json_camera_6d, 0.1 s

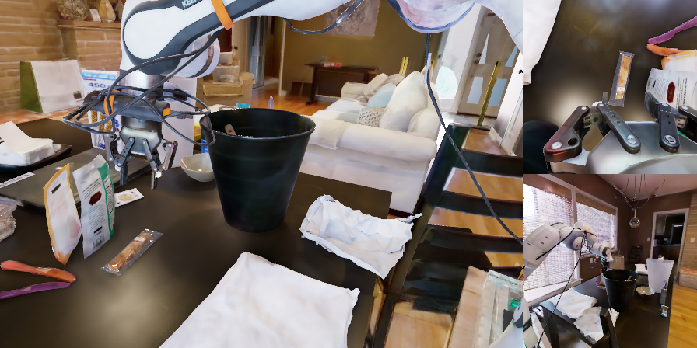R -251 17 656, -15 95 26, -99 -16 2, 60. Camera 471, 4 -91 -41
{"arm": {"position": [-0.251, 0.017, 0.656], "rotation": [-0.058, 0.255, -0.965, -0.987, -0.162, 0.017], "gripper": 0.060}}

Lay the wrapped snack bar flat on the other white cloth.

{"arm": {"position": [-0.271, 0.075, 0.680], "rotation": [-0.217, 0.298, -0.930, -0.957, -0.254, 0.142], "gripper": 0.060}}
